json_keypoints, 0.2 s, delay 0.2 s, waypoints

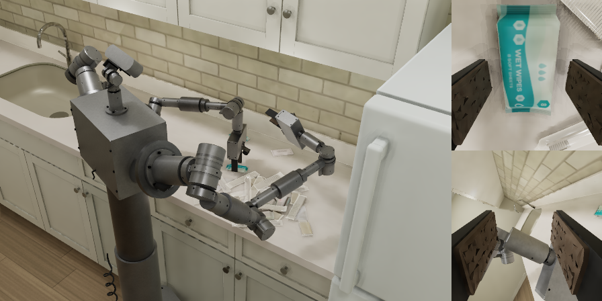R 566 -26 297, 0 100 1, 50 1 -87, 41. L 490 91 31, 0 0 -100, -79 -61 0, 57. Camera -553 -1268 1275, 48 67 -56, 81 -59 0
{"right": {"points": [565.6, -146.3, 296.6, 550.8, -26.4, 323.7, 581.0, -26.1, 271.2]}, "left": {"points": [489.6, 90.9, 150.9, 459.6, 67.8, 30.7, 520.1, 114.9, 31.0]}}

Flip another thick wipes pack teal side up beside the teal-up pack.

{"right": {"points": [565.1, -146.5, 296.7, 551.1, -26.5, 323.4, 580.8, -26.5, 271.0]}, "left": {"points": [489.8, 91.2, 145.6, 459.2, 67.7, 25.5, 520.6, 115.4, 25.7]}}
